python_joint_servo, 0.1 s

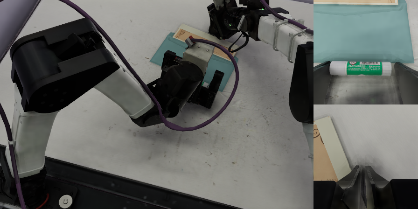R joints 24 148 120 -12 -20 -23, 579 0 19, 52 62 -59, 80 -59 9, 4. L joints -47 116 48 41 -30 -15, 381 16 19, 90 -22 -38, -23 -97 1, 90. Camera -120 -10 702, 50 13 -86, 26 -97 0
right.servo_j([0.414, 2.580, 2.096, -0.217, -0.357, -0.398])
right.gripper.move(0.004)
left.servo_j([-0.814, 2.021, 0.838, 0.717, -0.531, -0.264])
left.gripper.move(0.090)

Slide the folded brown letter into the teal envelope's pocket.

right.servo_j([0.469, 2.494, 2.004, -0.330, -0.307, -0.378])
right.gripper.move(0.005)
left.servo_j([-0.811, 2.023, 0.841, 0.690, -0.528, -0.275])
